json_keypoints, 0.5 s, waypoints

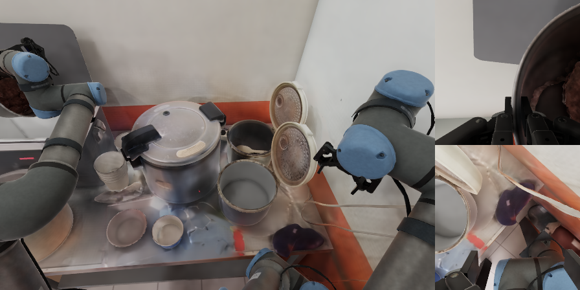R 241 -352 489, 7 -6 -100, -73 -69 -1, 88. L 710 717 620, 58 80 -18, -4 -20 -98, 11. Camera -81 -9 999, 68 -5 -73, -5 -100 1
{"right": {"points": [233.0, -345.6, 608.3, 280.1, -315.3, 489.4, 201.9, -389.2, 488.2]}, "left": {"points": [641.0, 621.4, 642.1, 709.7, 713.9, 604.9, 710.9, 720.0, 635.5]}}

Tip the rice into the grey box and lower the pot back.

{"right": {"points": [233.0, -345.5, 608.3, 280.0, -315.4, 489.3, 202.0, -389.1, 488.2]}, "left": {"points": [636.2, 623.1, 608.1, 705.8, 721.4, 607.1, 705.5, 719.6, 627.5]}}
